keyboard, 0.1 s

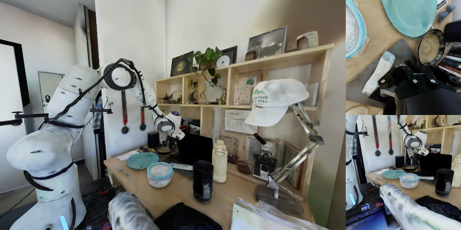R -17 390 856, -11 92 37, -19 -38 91, 42. Camera 505, 0 12 99, 100 0 0

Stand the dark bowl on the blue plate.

> a2 w4 i1 q1
